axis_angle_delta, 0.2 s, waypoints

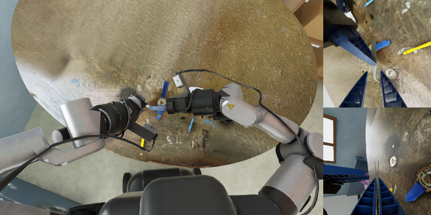R 346 28 76, 7 92 -38, 26 -39 -88, 5. L 347 60 100, 31 -44 -84, -64 56 -53, 25. Camera 202 3 759, 21 -1 -98, -7 -100 0

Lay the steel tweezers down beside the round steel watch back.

right rotation: 0.28 -0.89 0.36 0.1; gripper: 0.4
left position: -0.1 0.0 0.3; rotation: -0.60 -0.76 -0.26 0.3; gripper: 2.6
